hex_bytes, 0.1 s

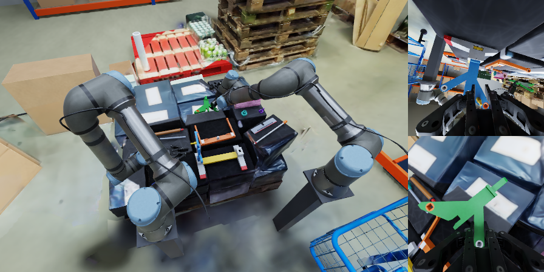R 59 1050 1072, -38 93 5, 60 20 78, 26. L -109 1014 660, 89 28 35, -41 20 89, 28. Camera 1146, -1 79 61, 100 1 0

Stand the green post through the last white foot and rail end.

7D17CF7D881981483DFF97DB8027FA7E57FB7B6AD2
